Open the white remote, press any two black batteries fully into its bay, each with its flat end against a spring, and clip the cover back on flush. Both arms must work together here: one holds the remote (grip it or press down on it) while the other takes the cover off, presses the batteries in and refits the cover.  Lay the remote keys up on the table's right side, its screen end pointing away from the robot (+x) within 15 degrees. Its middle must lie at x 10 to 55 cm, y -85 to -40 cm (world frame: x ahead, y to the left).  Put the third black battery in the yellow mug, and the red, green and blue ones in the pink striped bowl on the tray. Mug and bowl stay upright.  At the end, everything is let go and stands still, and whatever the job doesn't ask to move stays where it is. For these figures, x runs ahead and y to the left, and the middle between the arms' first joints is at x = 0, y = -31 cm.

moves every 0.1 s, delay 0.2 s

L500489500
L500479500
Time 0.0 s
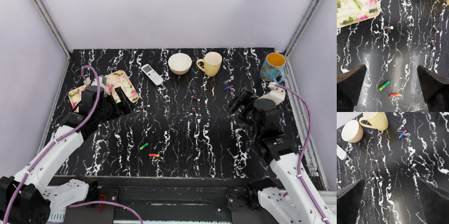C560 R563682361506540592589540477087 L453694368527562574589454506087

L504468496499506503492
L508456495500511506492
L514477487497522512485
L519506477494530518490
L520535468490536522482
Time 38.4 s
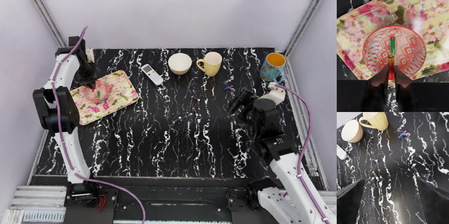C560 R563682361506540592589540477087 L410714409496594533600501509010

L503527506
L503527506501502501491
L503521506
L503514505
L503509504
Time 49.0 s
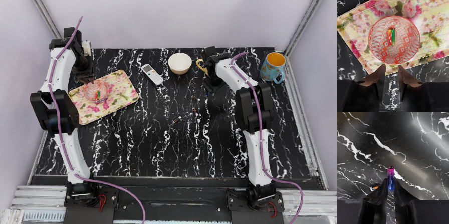C560 R538726400517595526558512419009 L411701407495594534600502508022

R428476464505489500492
R427476462505489500492
R428476461504489500492
R430476463504489500492
R433483466503490499492
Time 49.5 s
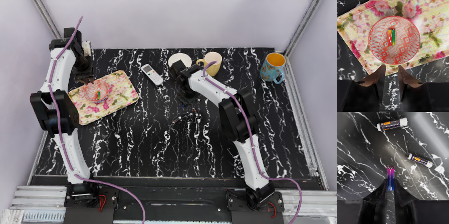C560 R509725386511595530570514430009 L411701407495594534600502508022

R439498466502491498492
R463521474499494496492
R484534483499497495492
R499528494500500496492
R504522501501501497492
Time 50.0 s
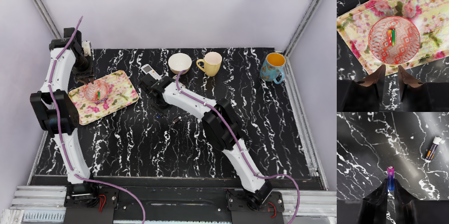C560 R486728375506594533579516440009 L411701407495594534600502508022

R502515503
R501512504
R502508502
R502505502
R503502501
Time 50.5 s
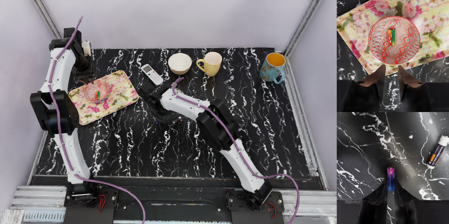C560 R486734375506594533578516440009 L411701407495594534600502508022

R503501501
R504501500501500497492
R505501500500500497492
R504501499500500497515
R504500499500500497515
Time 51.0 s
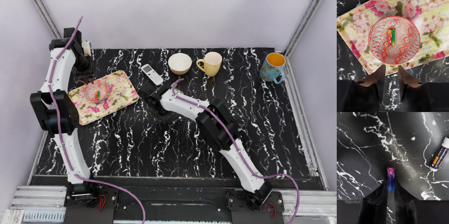C560 R486734376506594534578517440009 L411701407495594534600502508022

R504500499500500497513
R505501497499500497500
R504501497499500497500
R503501497
R502501497
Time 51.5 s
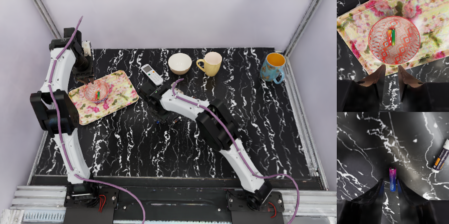C560 R486734377507593536578518440022 L411701407495594534600502508022

R501501497
R500501498
R500501498
hold
hold
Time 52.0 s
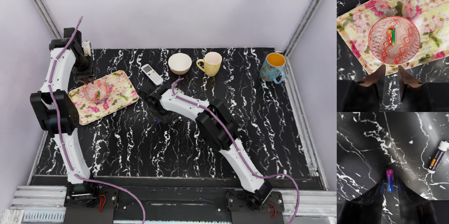C560 R487734376509593535578516439022 L411701407495594534600502508022

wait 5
R500490499
R500479499
R501460499499498500500
R498441503500497502500
R507438512500486503500
R521444515498475501500
R537463517496465499500
R543468522496460500500
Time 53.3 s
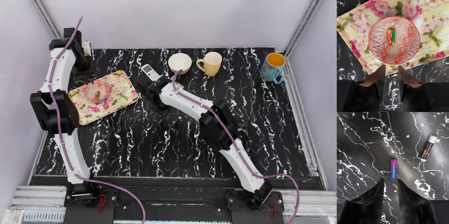C560 R492724376511595530585507448022 L411701407495594534600502508022

R541469523498455502500
R536472522498452503500
R532476523499450503500
R531478524499450504500
R531482525499451504500
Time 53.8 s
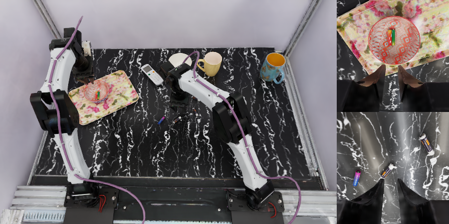C560 R512723381505598518600497491022 L411701407495594534600502508022

R532486525499452503500
R520499522498463503500
R507513518497474503500
R496522512497484502500
R492522509497490503500
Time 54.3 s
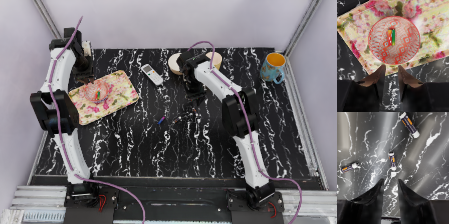C560 R526725386500600509595497532022 L411701407495594534600502508022

R490507510501494504500
R488494513504496506500
R487486514506497507500
R487485514507498507500
R488487513506499507500
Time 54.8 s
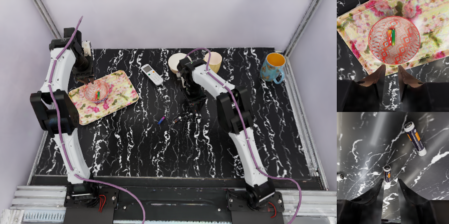C560 R526732386502600503593497538022 L411701407495594534600502508022

R489487512506499506500
R490487512506499506500
R491489510505499505500
R494491508504499504500
R496492506504500502500
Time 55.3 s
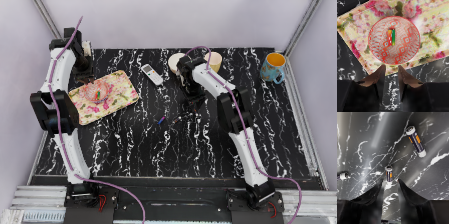C560 R525731387498600505592500538022 L411701407495594534600502508022

R498493504503500501500
R499494503
R500494502
R500494501
R500495501
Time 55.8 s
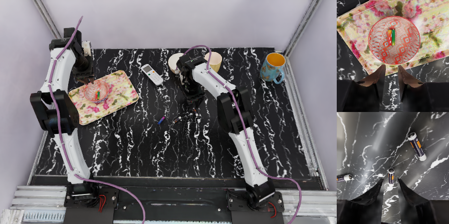C560 R524730388497600506592500539022 L411701407495594534600502508022

R500496501
hold
hold
R501502499
R501502499
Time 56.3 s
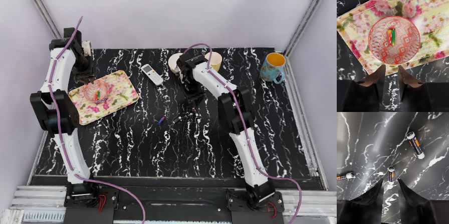C560 R523729389496600508592500539022 L411701407495594534600502508022

R501502499
R501502499
R501502499
R501502499
R501502499
R501502499
R501505499
R501509498
R502512498499501500500
R502516498
R503518497
R502518497499502500500
R501519497
R501519497
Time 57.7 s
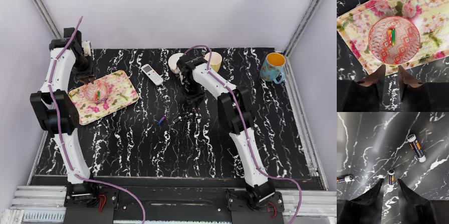C560 R523731389496600508592500539022 L411701407495594534600502508022

R501515498
R501511498
R501508498
R501508497
R502508496
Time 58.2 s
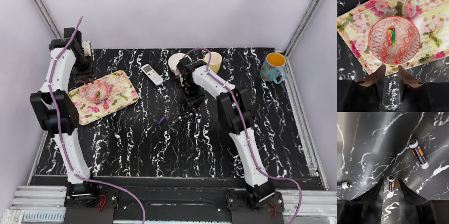C560 R523734389496600509592500539022 L411701407495594534600502508022

R502508496
R502507496498502499477
R501505498499501500477
R500503499499501500486
R500503498499501500492
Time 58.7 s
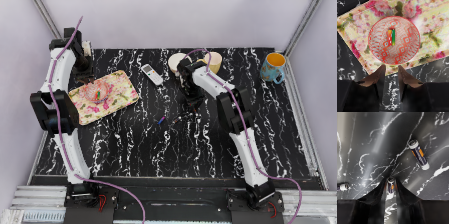C560 R524735388497600508593500538009 L411701407495594534600502508022

R500503499499501500492
R500503499499500500492
R500503499
R501503499
R500503499
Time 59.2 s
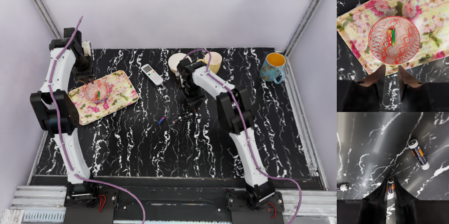C560 R524735388497600508593500537009 L411701407495594534600502508022

R500503499
R501503499
R501503499
R500503499
R500503499
R501503499
R500502499
R500502499
R500502499
R500502499
R500491499
R500480499
R504459501502501501492
R507438505506501502492
R520421516517504507492
R533407525528506511492
R540397538538508515492
R538396554545508516492
R527407571547507515492
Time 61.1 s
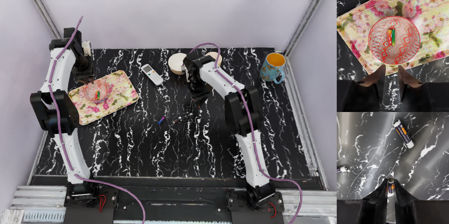C560 R533719389492598518595502531009 L411701407495594534600502508022

R519420576545505512492
R513430581541504510492
R512431583540504508492
R511426588540505507492
R509423594541505507492
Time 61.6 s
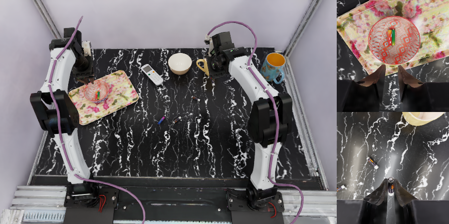C560 R544695414484576563598503521009 L411701407495594534600502508022

R507437591536505505492
R508453584532505504492
R506478558521504502492
R504497536513503500492
R502499519508502499492
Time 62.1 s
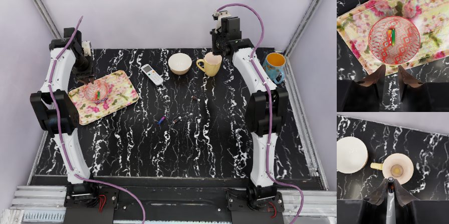C560 R548689441485555582599502517009 L411701407495594534600502508022

R501496513507501499492
R501491511507501499492
R501488510507501499492
R501485510507501499492
R501483510508501499492
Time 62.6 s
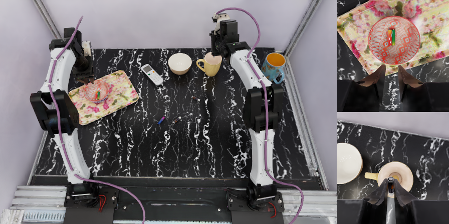C560 R548694443485556582599502517009 L411701407495594534600502508022

R502483509507501499492
R502486507506501499492
R501490504504501500492
R501492502
R500494500
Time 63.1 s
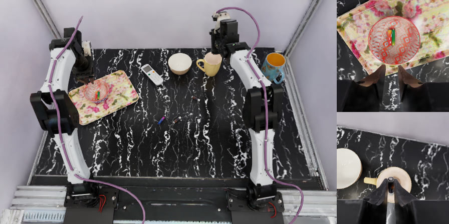C560 R548691445486551585599500516009 L411701407495594534600502508022

R500496499
R500497498
R500497498
R500497498
R500497498
R500497498
R500497498
R500497498
R500498498
R500498498
R500498498
R500496499
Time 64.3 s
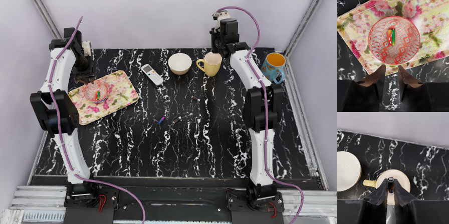C560 R548691445486550585599500516009 L411701407495594534600502508022

R500495499
R500495499
R500506501498500500492
R500517502496500499492
R501530504494500499492
